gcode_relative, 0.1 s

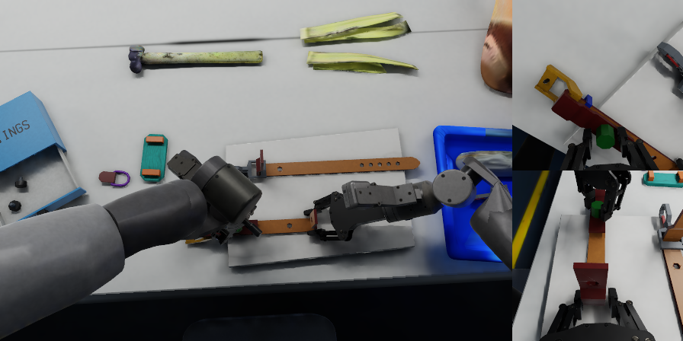R 409 -111 34, -6 86 -51, 100 7 -1, 31. L 407 33 50, -1 -1 -100, 68 -73 0, 33. Camera 279 3 850, 28 -2 -96, -6 -100 0

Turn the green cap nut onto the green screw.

T1 G91 G1 X0.0 Y0.0 Z0.0 A0.0 B0.0 C0.0 S31.1
T2 G91 G1 X-0.2 Y-0.2 Z1.2 A0.0 B0.0 C0.0 S44.2
